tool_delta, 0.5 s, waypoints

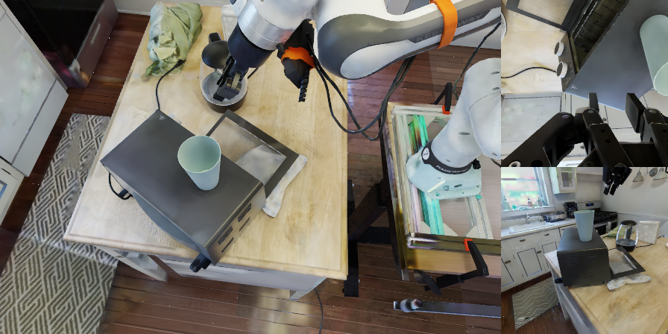R -63 529 451, -46 89 3, -16 -4 -99, 33. Camera 931, -1 89 46, 100 1 0

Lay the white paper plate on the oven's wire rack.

R519298487489484548496
